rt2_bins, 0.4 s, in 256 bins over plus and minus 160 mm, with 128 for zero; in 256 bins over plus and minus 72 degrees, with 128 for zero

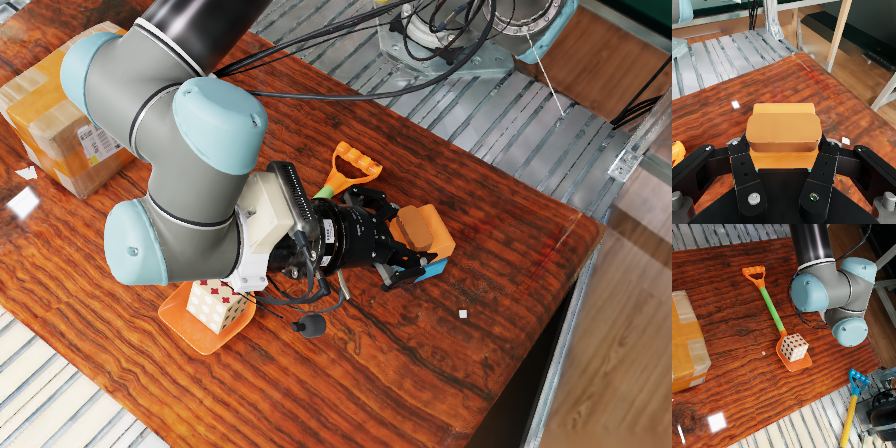R 419 225 82, -72 40 -56, 49 87 0, 62. Camera 774 341 745, -40 -28 -87, -62 78 4

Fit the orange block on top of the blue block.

0 128 128 125 128 128 128 192
